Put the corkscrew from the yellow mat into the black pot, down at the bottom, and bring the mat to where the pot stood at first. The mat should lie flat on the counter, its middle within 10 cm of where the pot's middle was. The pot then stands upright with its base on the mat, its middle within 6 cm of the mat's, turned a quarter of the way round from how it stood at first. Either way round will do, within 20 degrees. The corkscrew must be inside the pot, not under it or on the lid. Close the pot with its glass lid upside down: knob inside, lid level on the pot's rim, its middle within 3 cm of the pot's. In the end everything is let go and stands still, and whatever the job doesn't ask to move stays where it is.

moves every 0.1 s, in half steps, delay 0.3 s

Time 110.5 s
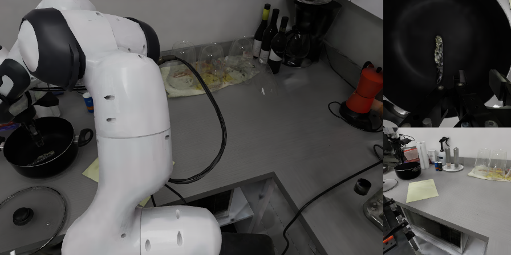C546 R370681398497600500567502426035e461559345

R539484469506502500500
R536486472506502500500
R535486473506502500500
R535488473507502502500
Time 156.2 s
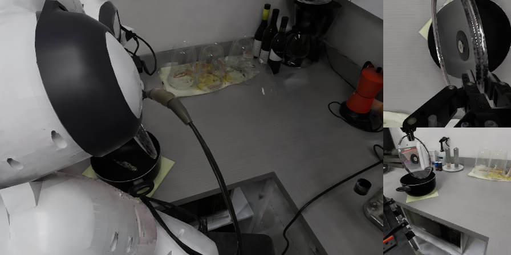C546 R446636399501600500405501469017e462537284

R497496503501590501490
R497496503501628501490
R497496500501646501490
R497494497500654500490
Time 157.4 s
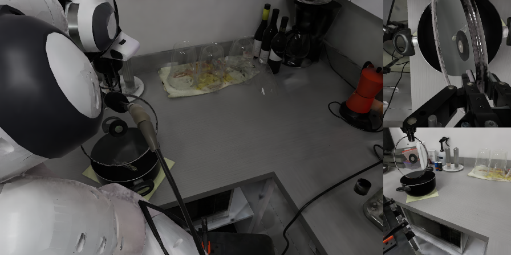C546 R445637400499600499480501598017e452540284

R506492497501660499490
R511506500493622510490
R520522504484582521490
R525534507479552533490
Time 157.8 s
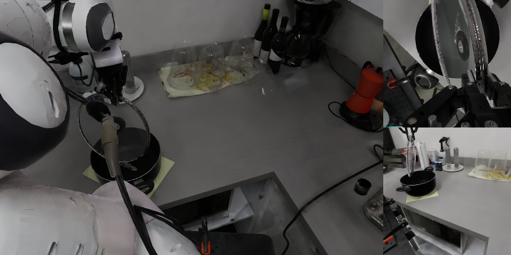C546 R445637399499600499548501588017e446543283

R526542511476540544490
R522546515476534550490
R515548516474532554490
R508548514472528556490
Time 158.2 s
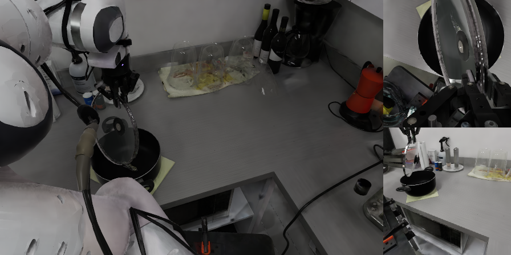C546 R448640399492599494578510561017e444544287

R502544517474528557490
R496542520474528557490
R498542521474528557490
R499548523474526557490
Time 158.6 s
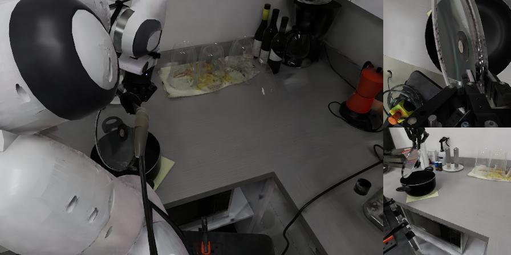C546 R454649399468593483581536546017e460539301

R502554523474522557490
R502564523472518558490
R502572523474516560490
R501582521472512561490e703620601
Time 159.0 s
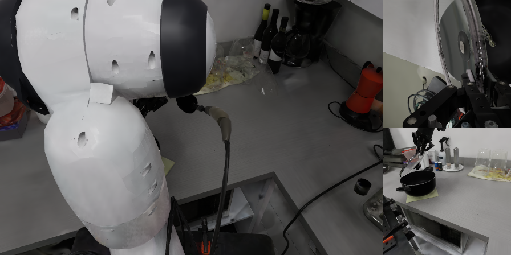C546 R457655400445581479574559533017e484540312

R496590523472510561490e682642601
R492594518474504560490
R488588514477500557490
R484568509481498550490
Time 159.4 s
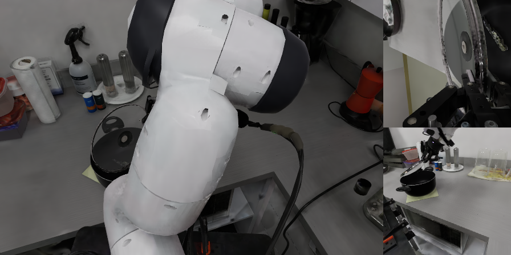C546 R462666402426563476559578521017e512551323

R481554506486496538490
R479542503490494528490
R479530501494494520490
R476522495494492514490
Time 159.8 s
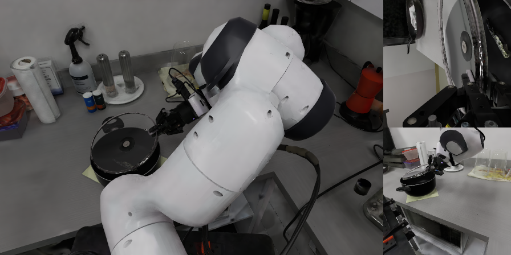C546 R464678404414544474542590513017e528567332

R476516492494492511490
R476514489494492511490
R476516486495492510490
R478518485495494510490e492520527
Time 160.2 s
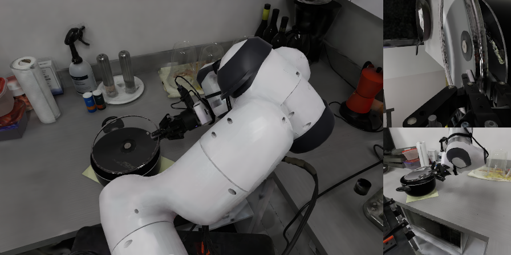C546 R465684406411537474535593511017e534577336

R478522485495494510490
R478520485494494508490
R476514486494494505490
R476510486496494504490
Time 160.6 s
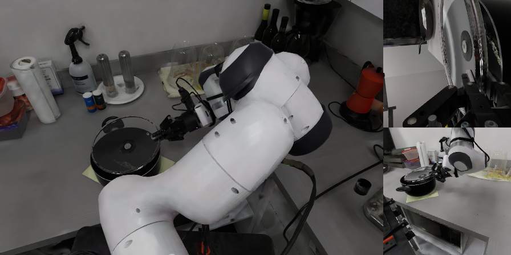C546 R465686406410534473532594511017e535581338

R475508485497494503490
R475506485497496503490
R475506485497496503490
R476506486
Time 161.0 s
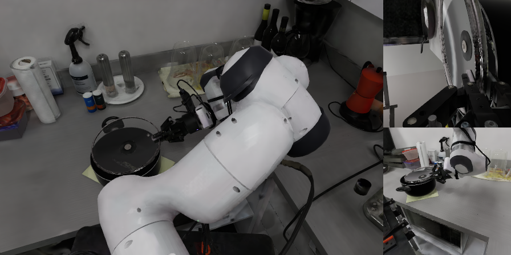C546 R465687406409532472530595510017e535583339

R482504489
R488502492
R495500494
R500498494
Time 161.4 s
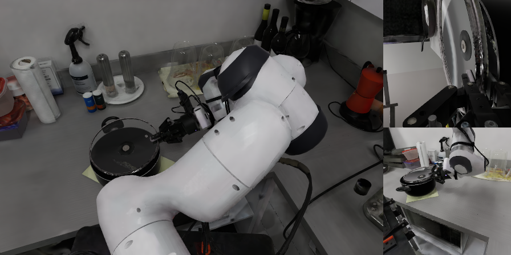C546 R463688405410531470529595510017e534583340

R503498497
R504498496
R504498496
R504498496
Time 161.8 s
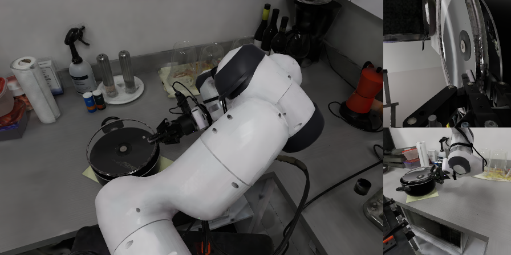C546 R461688405410531469529595510017e533583341

R503498497
R503498497
R504498499
R503498500
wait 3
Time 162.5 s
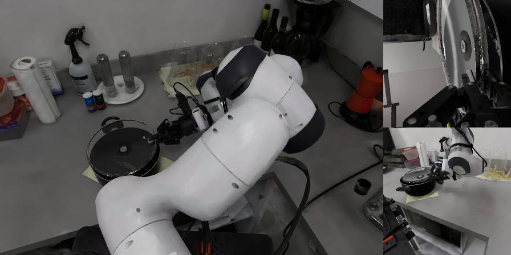C546 R462688404409530470528595509017e534583340

R500498503500500497514
R499498501500498497509
R499498501500498497509
R500506503
R501508501
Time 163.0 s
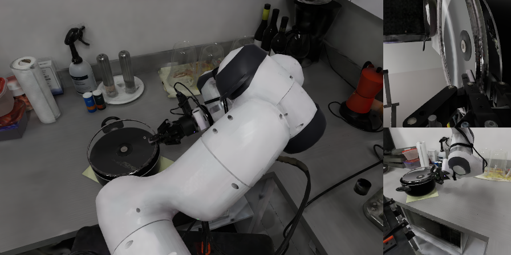C546 R462687404409530470528595510024e534583340

R500508500
R500506500
R500506500
R500506500
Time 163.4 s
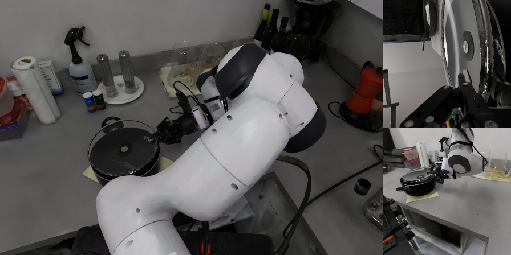C546 R462687404410531470529595510025e533582340

R500506500
R500506500
R517500506
R536492513
R555486518
R571480524
R581476528
R584472529
R570486525
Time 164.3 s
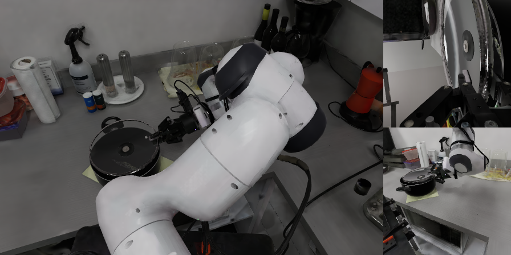C546 R465686405410532469530595510025e533582340

R557506520498502507500
R545532516498502507500
R535552514498500510500
R521546511498500510500e510560523
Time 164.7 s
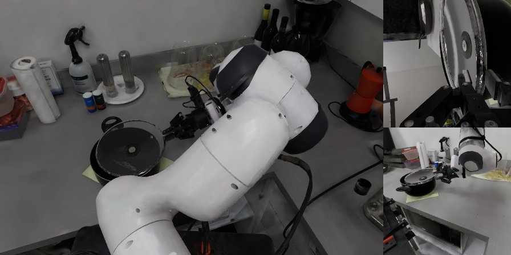C546 R476685409411535470533594511026e534583340

R496534507498500510500e503544521
R477522502501498510500
R476508503503498509500
R474504502504500507500
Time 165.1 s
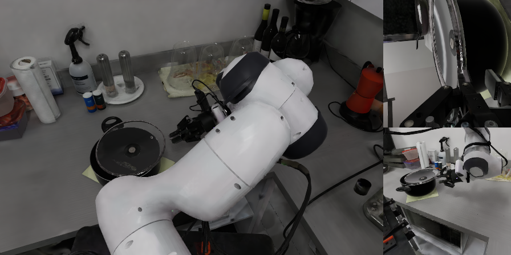C546 R480692409411534470533594508026e535587341

R477504502505502506500
R477504499505502506500
R479502498504504507500
R477502496504504507500
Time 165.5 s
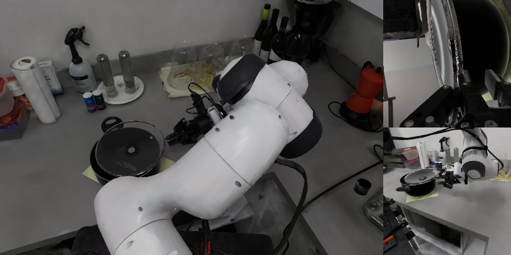C546 R476693409411533468532594508026e535589343

R475502496504504507500
R472502496504504507500
R469500496505504509500
R473496498505504509500
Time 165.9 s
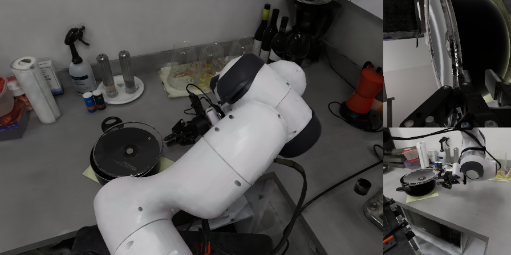C546 R475694408411533468532594508026e535589343

R477492499505504509500
R480490502505504509500
R483488505505504509500
R483488505505504509500
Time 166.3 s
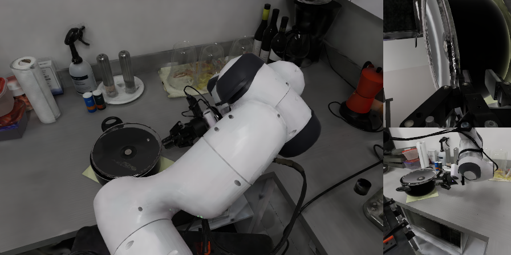C546 R473696407412533467533594508026e534589343

R483488505505504509500
R484488504504504507500
R489488502503502506500
R492488500
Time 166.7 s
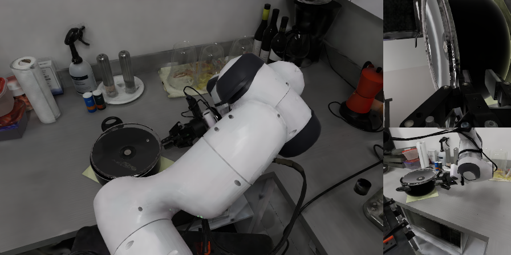C546 R472696407411533468531594509026e534589343

R496490498
R499492499
R502494496
R503496497
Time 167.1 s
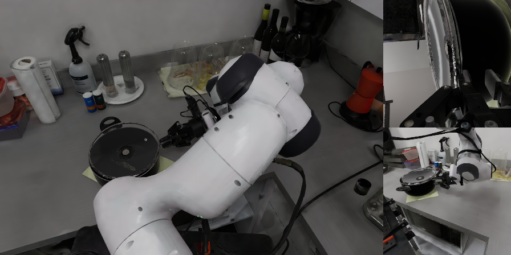C546 R471695408410531470530595510025e534589343

R503496497
R503498497
R504498499
R504498499
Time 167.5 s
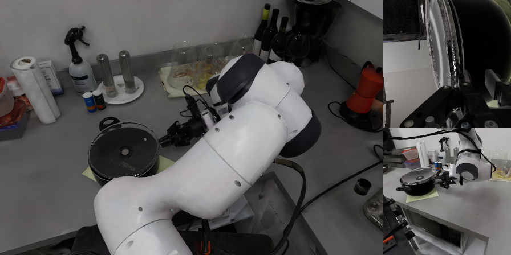C546 R470695408410531470529595510025e535589343

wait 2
R527492508
R552484515
R570462522499500499540
R580446530499500499540
R578426531499502496540
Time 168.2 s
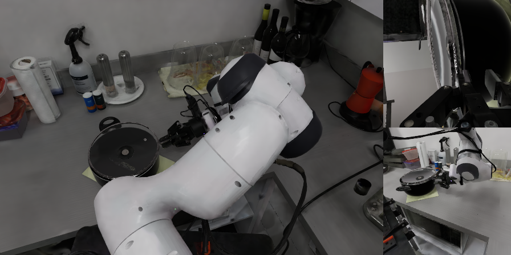C546 R471694407410530470529595510025e535589342

R572410531497502494540
R565400529497502494531
R564396528496502493521
R547432522496502493512e483470497
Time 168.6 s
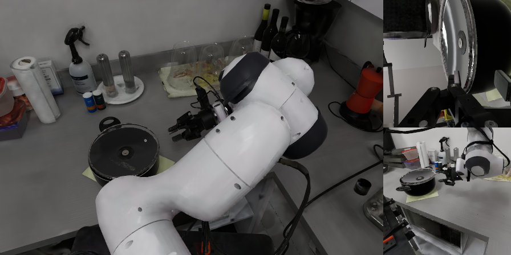C546 R481682410409529470526596511058e535585340

R532468517497502494500e487484504
R519498512496502496500
R514516509496502496500
R514522509496502496500
